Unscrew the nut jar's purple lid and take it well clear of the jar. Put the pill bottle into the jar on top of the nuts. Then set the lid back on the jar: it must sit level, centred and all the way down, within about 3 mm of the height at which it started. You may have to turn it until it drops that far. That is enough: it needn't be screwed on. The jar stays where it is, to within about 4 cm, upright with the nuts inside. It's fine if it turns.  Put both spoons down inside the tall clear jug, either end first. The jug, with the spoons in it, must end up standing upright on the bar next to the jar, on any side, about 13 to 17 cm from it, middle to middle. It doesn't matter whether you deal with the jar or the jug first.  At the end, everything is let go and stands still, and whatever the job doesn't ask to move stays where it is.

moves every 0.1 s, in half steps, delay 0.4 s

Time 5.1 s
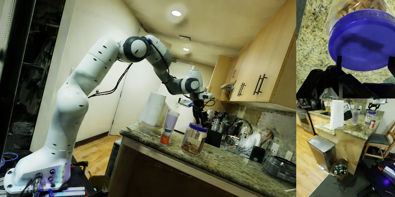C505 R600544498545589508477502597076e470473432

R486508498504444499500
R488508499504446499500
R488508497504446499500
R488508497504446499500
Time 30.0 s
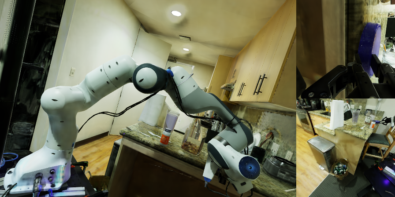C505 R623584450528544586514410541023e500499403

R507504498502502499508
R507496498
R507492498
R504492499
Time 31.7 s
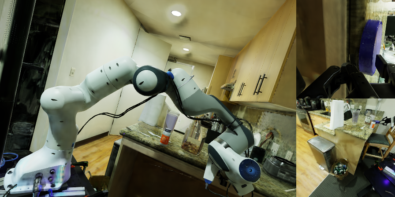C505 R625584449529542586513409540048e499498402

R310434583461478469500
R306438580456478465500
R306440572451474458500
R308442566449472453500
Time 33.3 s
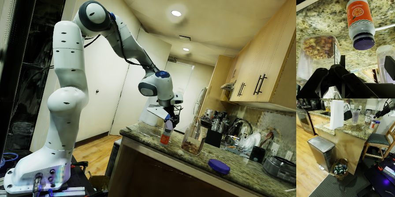C505 R547553488544574551426497567066e424461417

R502496492
R499494496
R498496499
R496496501
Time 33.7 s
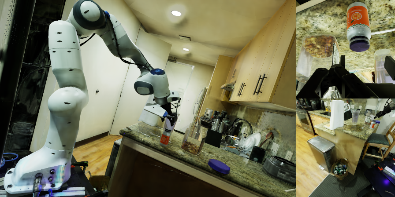C505 R546553486545574549426500567066e420461417

R496498501
R496498501
R495500503
R497500503
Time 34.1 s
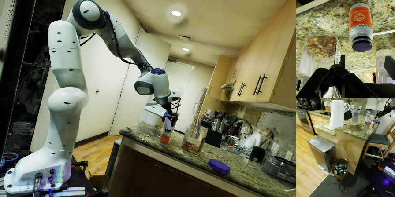C505 R547552485545575549426501567066e419461417

R497502503
R497502503
R497502503
R497500503
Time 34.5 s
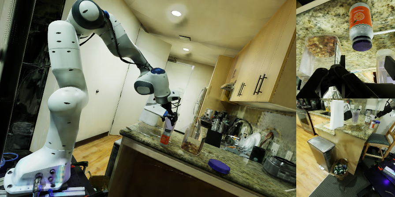C505 R546552485545575549426501568066e419461417

R499500504
R499500504
R499500504
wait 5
R507516506
R512528509
R517538513
R524540513
R528536512
R530530512
R528520510
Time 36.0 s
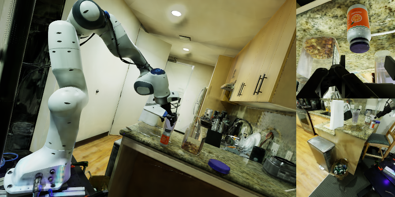C505 R546554486544575549426499567066e421461417

R528516510
R529516508
R528516510
R527518507
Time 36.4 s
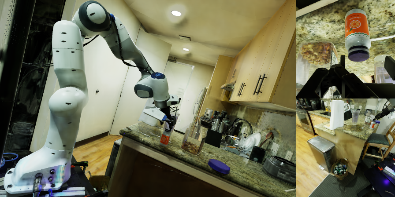C505 R547559488543576549426499567066e425461417

R523514506
R522510502
R520506501
R519504499
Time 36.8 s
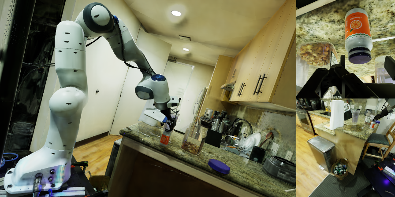C505 R548561489543576550425498567066e428461418

R519504499
R519504499
R515504500
R510504501
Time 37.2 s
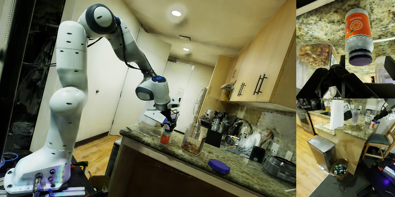C505 R548562489543576550425498567066e430461418

R506502502
hold
hold
hold
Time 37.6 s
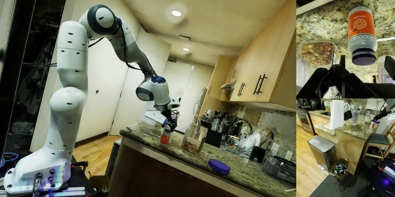C505 R550562489545575549426500567066e432461419

hold
hold
hold
hold
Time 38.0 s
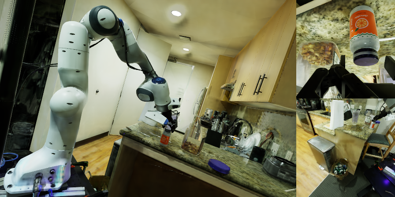C505 R551562490545574549426500567066e433461419

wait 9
R497502497500500500460
R497502497499500502460
R497502497500498500460
R498502499500498500460
R498500499500498500460
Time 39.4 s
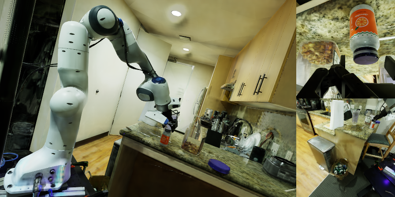C505 R551562490545574549426500567059e432461419

R498500499500498500461
R500500500500500500461
R500500500499500502461
hold
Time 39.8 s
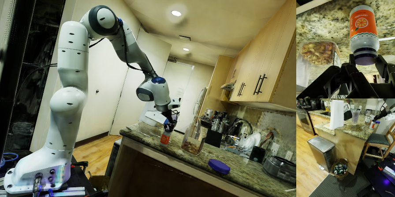C505 R551562489545574549426501567039e432461419

hold
hold
hold
hold
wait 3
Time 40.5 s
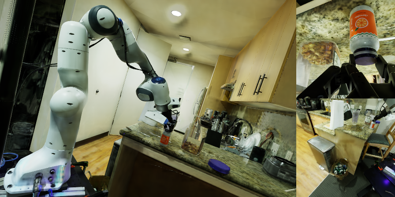C505 R551562489545574549426501567039e432461419

R510450503
R520402503
R544358508502504499490
R561334512503506497490
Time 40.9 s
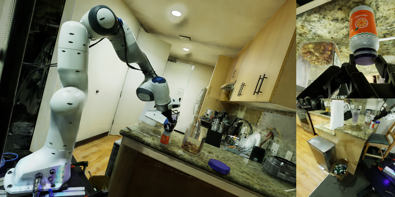C505 R551562489545575549426500567039e431461418

R572330518503506497490
R581336524503506497490
R595350530502506499490
R608360536504506499490
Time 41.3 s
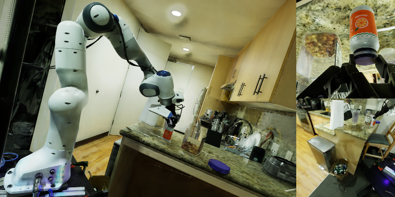C505 R555547489544576548426500568039e427461418

R637392544504506499490
R662420552506506502490
R683466558506506502490
R696502564508504502490
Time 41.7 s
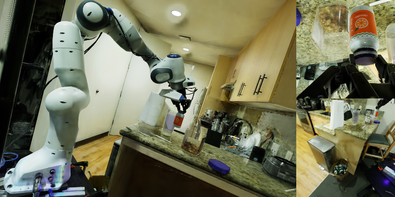C505 R566521490548575545430502571039e429461418

R653514556510502503490
R605510549512498503490
R561496542510498501490
R532484536509498498490
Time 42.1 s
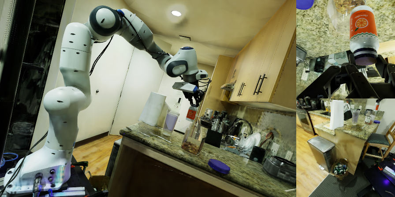C505 R584515493550576541433504574039e442462419

R516480531507498498490
R511484528507496498490
R511492522504496499490
R511500511
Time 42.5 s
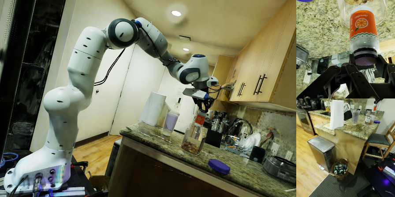C505 R596518495549576542434501575039e457465419

R511504505
R506504500
hold
hold
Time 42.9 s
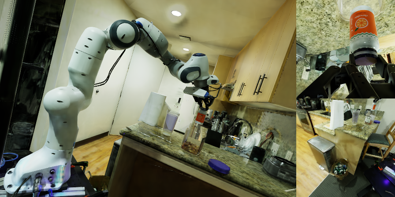C505 R596515499549575544433501574039e458465419

R496498501
R494498500
R494498498
R494500498
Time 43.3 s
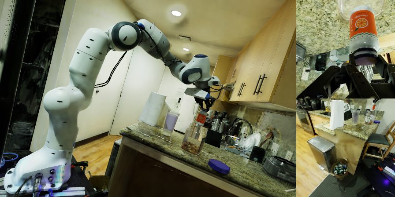C505 R598516499549575545433500574039e460466419

R497500497
R497500497
R497500497
R497500497
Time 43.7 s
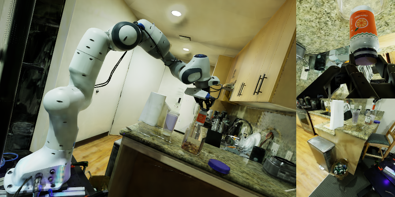C505 R598516499549575545432500574039e460466420

R497500497
R497500497
R497500497
R497500497
R497502497
R499502498
R499504498
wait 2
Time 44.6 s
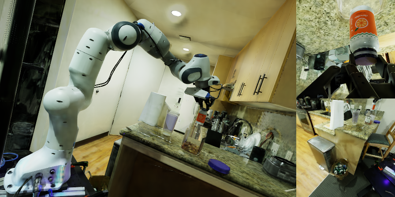C505 R597516499549575545432500573039e459466419

hold
hold
hold
hold
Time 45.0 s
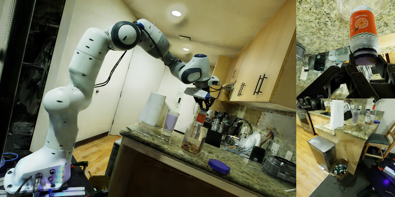C505 R597516499549575545432500573039e459466419

R501528502
R503558503
R505580504
R511594507
R514598510
R515596514504500495490
R514566518504500495490
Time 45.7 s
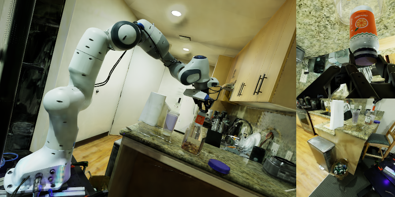C505 R596522498548576544432499574039e460466419

R513556520504500495490
R513546520504500495490
R514542518504498495490
R512540518
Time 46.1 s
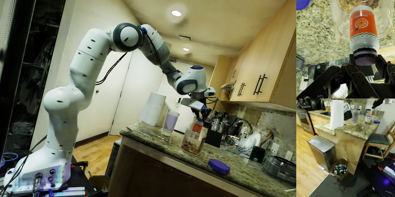C505 R596536497548576544433499574039e462467420

R512534518
R511528520
R511522522
R511520522
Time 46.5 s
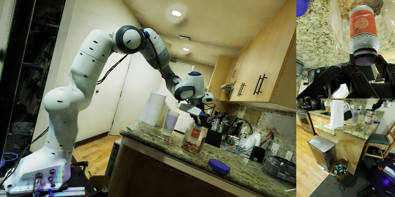C505 R596543497548576544433499574039e464468420

R511520522
R511520522
R511520522
R511514522
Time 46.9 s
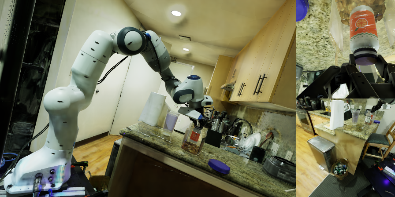C505 R597547497548576544433499574039e466469420

R511508522
R511504522
R509502521
R507502519
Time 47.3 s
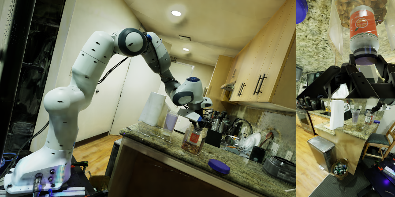C505 R597549497548576544433499574039e467469420

R506502514
R506500508
R507496504
R506494502
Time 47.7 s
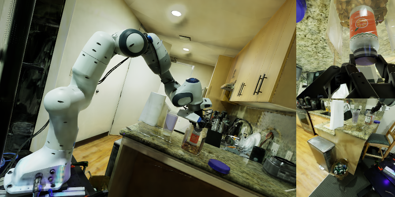C505 R597550499549575545433500574039e468470420

R504496501
hold
hold
R498502499499500502514
